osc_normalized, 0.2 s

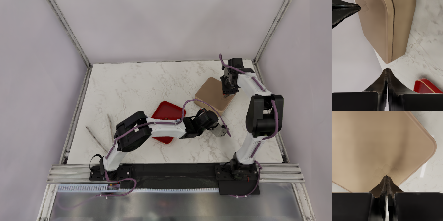R 401 -296 101, 41 3 -91, 8 -100 1, 0. L 292 -173 112, 69 -50 -53, -41 32 -85, 0. Camera -190 -5 945, 50 4 -86, 0 -100 -4

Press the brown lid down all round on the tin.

[-0.017, -0.010, -0.100, -0.009, 0.022, -0.018, 1.00, 0.000, 0.000, 0.000, 0.000, 0.000, 0.000, 1.00]
